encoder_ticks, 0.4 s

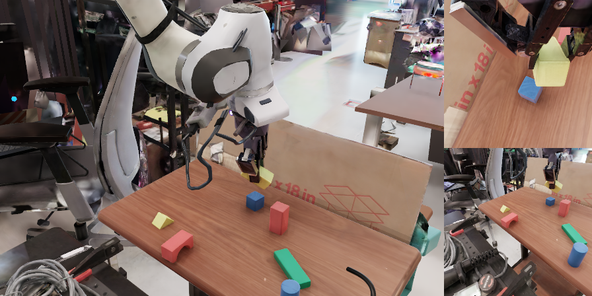R joints 20 30 -15 -117 18 158 59, 642 43 109, 19 3 -98, -91 -37 -19, 30. Camera 52 -398 546, 66 60 -46, 67 -74 0
2273,2391,1873,712,2258,3842,2718,30

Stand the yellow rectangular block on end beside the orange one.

2079,2360,1958,781,2411,3642,2527,0
